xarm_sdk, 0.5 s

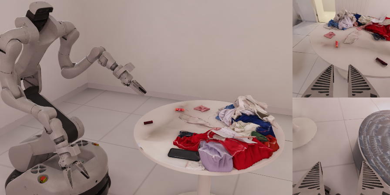R 431 -240 -203, 50 -2 -86, 0 -100 3, 119. L 442 397 116, 74 20 -64, 27 -96 0, 45. Base. Camera 1515 -1365 836, -48 81 -34, 86 51 0
right.set_servo_cartesian([430.8, -239.6, -202.8, 178.0, -30.2, 1.1])
right.set_gripper_position(841)
left.set_servo_cartesian([441.7, 396.5, 116.3, 179.7, -50.3, 15.8])
left.set_gripper_position(319)
base.move(0.0, 0.0, 0.0)

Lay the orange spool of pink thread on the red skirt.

right.set_gripper_position(839)
left.set_servo_cartesian([441.9, 396.6, 116.6, 179.7, -50.4, 15.8])
left.set_gripper_position(315)
base.move(26.0, 0.2, -2.2)
